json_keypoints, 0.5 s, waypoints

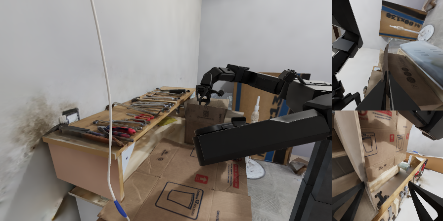R 447 -94 281, 11 68 -72, 4 72 69, 99. L 239 -137 186, 2 -100 -9, -19 8 -98, 3. Camera 288 771 529, 37 -87 -32, -92 -39 0
{"right": {"points": [433.8, -175.5, 367.4, 444.6, -137.0, 239.6, 449.6, -50.6, 321.5]}, "left": {"points": [237.3, -17.8, 196.7, 237.1, -136.4, 175.0, 241.3, -138.3, 197.3]}}

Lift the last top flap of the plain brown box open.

{"right": {"points": [432.5, -102.7, 317.5, 444.4, -60.1, 191.1, 445.4, 23.8, 275.5]}, "left": {"points": [237.3, -17.8, 196.7, 237.3, -136.5, 176.4, 241.1, -138.2, 195.9]}}
